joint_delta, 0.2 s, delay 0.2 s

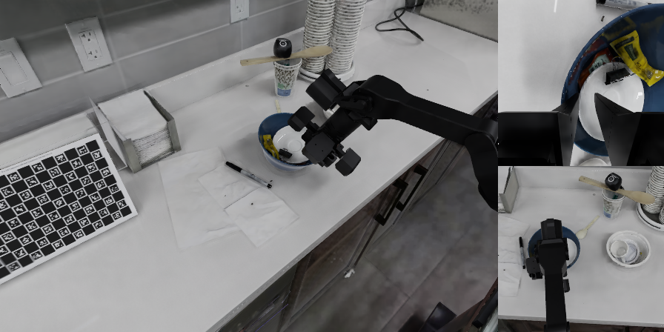R joints 10 136 133 -63 -1 -93, 545 102 50, 40 9 -91, 89 22 41, 19. Camera 210 570 605, 53 -43 -74, -62 -78 1

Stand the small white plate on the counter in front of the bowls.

R502512505505503500501
